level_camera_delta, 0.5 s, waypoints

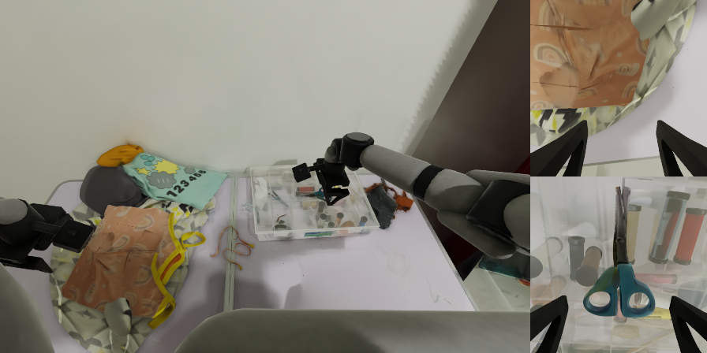R 189 587 509, -1 100 1, -12 -1 99, 82. L -393 467 241, 0 100 1, -14 1 -99, 55. Base. Camera 665, 1 72 70, 100 -1 0

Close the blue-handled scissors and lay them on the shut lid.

R496431471499500501502 L500500500500500500501 B500500500
